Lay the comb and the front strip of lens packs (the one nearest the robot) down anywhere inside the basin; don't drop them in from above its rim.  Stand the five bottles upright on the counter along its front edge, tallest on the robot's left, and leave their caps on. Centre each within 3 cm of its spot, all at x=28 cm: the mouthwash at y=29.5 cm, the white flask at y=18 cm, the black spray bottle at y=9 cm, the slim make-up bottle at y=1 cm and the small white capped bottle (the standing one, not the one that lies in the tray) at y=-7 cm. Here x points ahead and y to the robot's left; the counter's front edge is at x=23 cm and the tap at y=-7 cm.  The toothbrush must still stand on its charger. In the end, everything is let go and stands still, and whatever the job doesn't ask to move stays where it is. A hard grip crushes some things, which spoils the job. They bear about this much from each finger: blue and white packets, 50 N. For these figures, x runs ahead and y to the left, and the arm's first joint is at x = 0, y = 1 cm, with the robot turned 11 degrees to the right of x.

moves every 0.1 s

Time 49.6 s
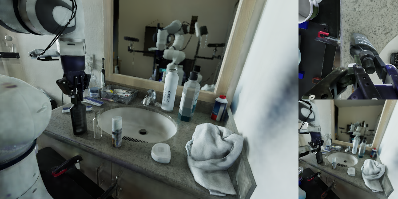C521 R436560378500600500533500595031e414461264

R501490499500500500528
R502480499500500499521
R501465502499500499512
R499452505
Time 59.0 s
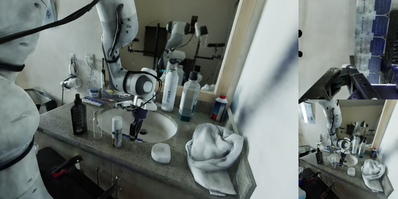C521 R490617397486595472521530593044e459465347

R507525507
R507517507
R507513507
R506509506
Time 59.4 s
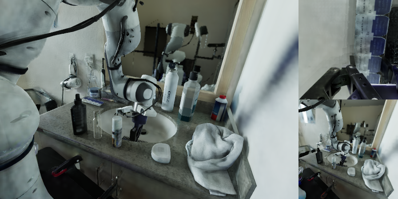C521 R490624398486595472521530593044e461469351

R506508506
R506504505
R506501505
R505500504
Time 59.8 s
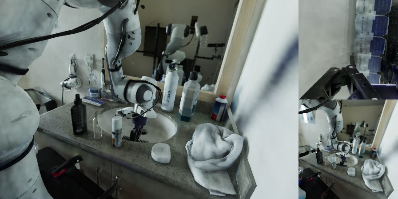C521 R491625398486595472521530593044e462470352

R504500504
R504500504
R504500504
R502499503
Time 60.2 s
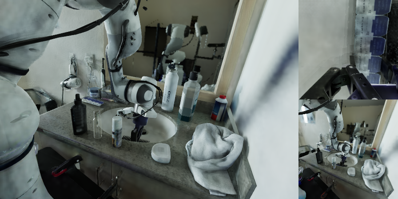C521 R492626399487595472522530593044e462471353

hold
R499498500
R499498499
R498498498
